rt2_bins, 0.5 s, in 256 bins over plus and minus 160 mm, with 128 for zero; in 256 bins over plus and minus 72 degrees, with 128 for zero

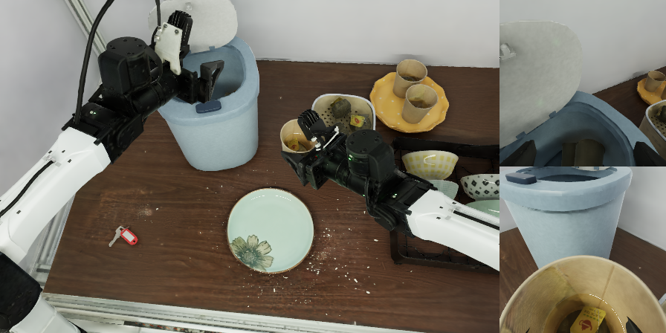R 394 -26 191, 63 70 -34, 74 -67 -1, 65. L 505 156 322, 82 -49 -30, -51 -86 0, 80. Camera -2 7 862, 46 8 -89, 4 -100 -7

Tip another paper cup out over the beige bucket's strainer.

0 127 128 129 128 127 129 88 128 128 128 128 128 128 36
